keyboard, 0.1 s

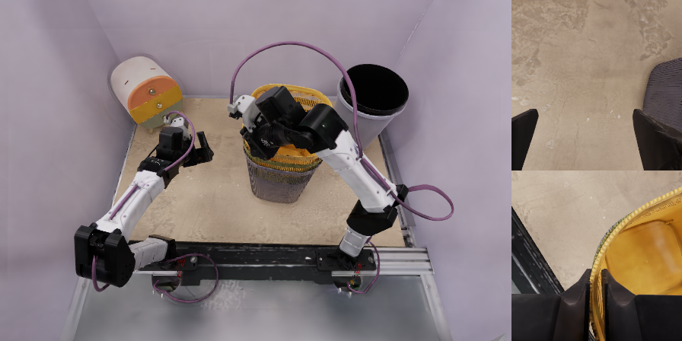R 1 595 388, -58 73 36, 52 -1 86, 8. L -194 783 491, 19 64 75, 95 -32 3, 88. Camera 952, 1 88 48, 100 -1 0

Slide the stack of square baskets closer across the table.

R> a3 f1 s1 q1 x8
